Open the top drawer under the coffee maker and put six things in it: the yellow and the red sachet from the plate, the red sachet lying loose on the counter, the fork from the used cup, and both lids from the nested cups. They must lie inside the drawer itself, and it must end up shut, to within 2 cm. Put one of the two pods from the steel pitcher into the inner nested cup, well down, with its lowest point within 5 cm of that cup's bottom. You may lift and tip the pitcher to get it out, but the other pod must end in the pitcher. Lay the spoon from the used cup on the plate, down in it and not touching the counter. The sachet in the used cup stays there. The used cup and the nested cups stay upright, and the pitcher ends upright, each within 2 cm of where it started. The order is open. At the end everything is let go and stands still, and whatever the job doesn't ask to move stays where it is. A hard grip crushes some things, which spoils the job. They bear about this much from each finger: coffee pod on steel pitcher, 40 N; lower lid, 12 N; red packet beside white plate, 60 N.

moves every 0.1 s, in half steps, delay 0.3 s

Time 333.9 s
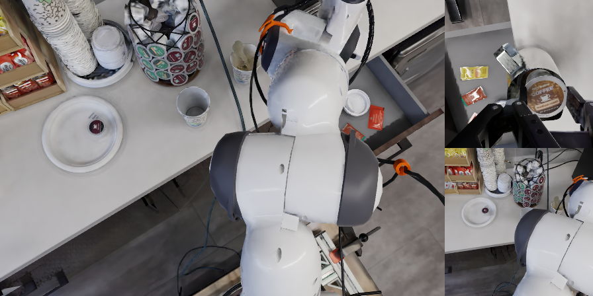C574 R557748369500600500463500593047e519625271

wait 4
R498484496
R498470498
R498440498
R500412496
R500400496
R502400496
R500428494
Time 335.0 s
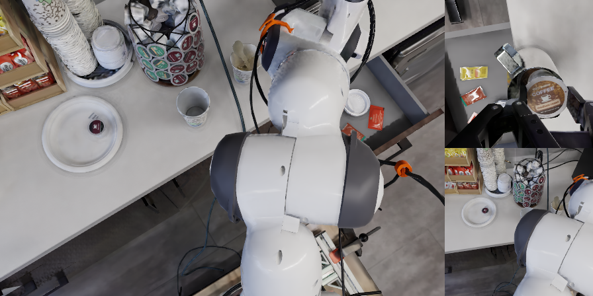C574 R557744369499600501462499593047e519624269

R500458494496502496500
R500480494494502494500
R502492494494502494500
R502494496494504494500
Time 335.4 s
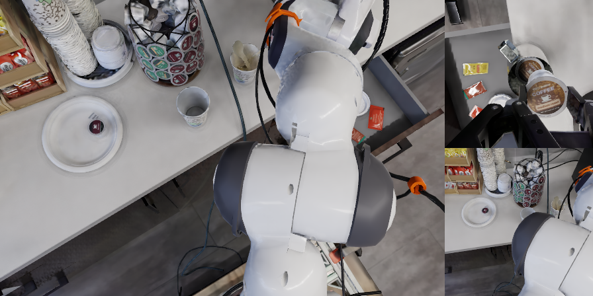C574 R557733370497600502462497592047e520620265

R504494498496504494500
R504494500496504496500
R502494502
R502496502
